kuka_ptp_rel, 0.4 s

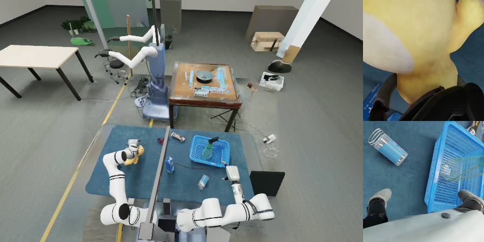R joints 9 -62 -2 -94 -87 87 -5, 328 -393 201, 43 39 -82, 88 1 47, 106, tips 0 67 144, -10 161 153, -14 80 84, -31 80 76, -48 86 70. L joints -83 -73 16 -66 -58 22 79, 524 321 126, -12 -33 -94, 92 33 -23, 77, tips 18 78 137, 32 148 146, 27 79 93, 41 82 81, 57 89 63. Camera -101 -62 1304, 64 0 -77, 2 -100 2

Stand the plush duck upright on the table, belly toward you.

L: PTP_REL {A1 10.88, A2 6.73, A3 -12.98, A4 -16.13, A5 28.96, A6 14.31, A7 -23.05}
L: GRIP(33.0)
